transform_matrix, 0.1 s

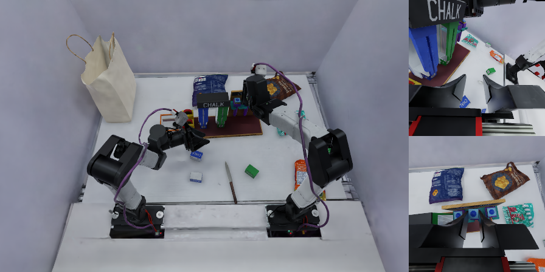R 456 -152 197, 87 -3 -49, -4 -100 -2, 24. L 281 40 148, 35 -94 -1, -84 -32 44, 42. Camera -171 40 954, 49 0 -87, -1 -100 0
right matrix: 0.487 -0.042 0.872 0.456 -0.035 -0.999 -0.029 -0.152 0.873 -0.017 -0.488 0.197; gripper: 0.024
left matrix: 0.411 -0.840 0.354 0.281 0.143 -0.324 -0.935 0.040 0.900 0.435 -0.013 0.148; gripper: 0.042

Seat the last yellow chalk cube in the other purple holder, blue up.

right matrix: 0.493 -0.043 0.869 0.456 -0.021 -0.999 -0.038 -0.156 0.870 0.001 -0.493 0.192; gripper: 0.010
left gripper: 0.043
